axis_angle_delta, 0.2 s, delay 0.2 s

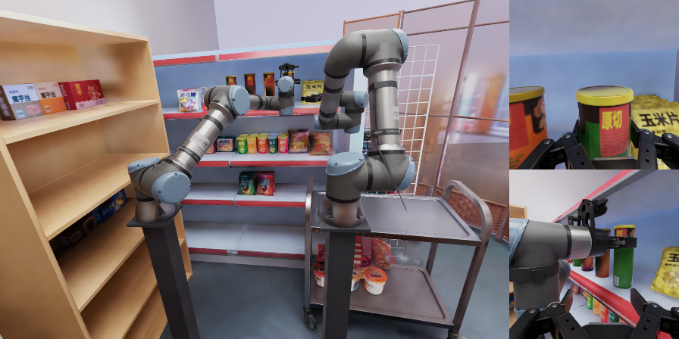R 605 -265 74, 63 77 0, 77 -63 0, 88. L 808 -169 150, 100 -4 -1, -4 -100 0, 68. Camera -821 -194 237, 92 15 -37, 14 -99 -7

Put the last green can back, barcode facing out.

right position: 0.0 0.0 -0.1
left position: 0.2 0.0 -0.1; rotation: -0.56 -0.81 -0.16 0.2; gripper: 4.8
